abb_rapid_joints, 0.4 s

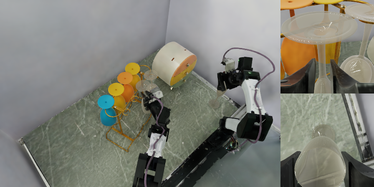R joints -50 55 54 -55 -19 -27, 172 -450 187, 58 -20 -79, -32 -95 0, 53. L joints -56 100 60 51 -42 4, 374 -34 291, 96 -22 15, -23 -97 8, 19. Camera -65 369 1153, 43 -37 -82, -65 -76 0
T_ROB_R: MoveAbsJ [-50.0,55.3,53.8,-55.3,-18.6,-26.6], vmax, fine, tool0;
T_ROB_R: g_MoveTo 52.9;
T_ROB_L: MoveAbsJ [-56.0,99.6,59.8,51.4,-41.8,3.6], vmax, fine, tool0;
T_ROB_L: g_MoveTo 18.5;

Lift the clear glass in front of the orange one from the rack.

T_ROB_R: MoveAbsJ [-49.9,55.6,53.5,-56.0,-17.6,-26.5], vmax, fine, tool0;
T_ROB_R: g_MoveTo 37.5;
T_ROB_L: MoveAbsJ [-56.0,99.6,60.1,51.4,-41.8,3.4], vmax, fine, tool0;
T_ROB_L: g_MoveTo 15.2;
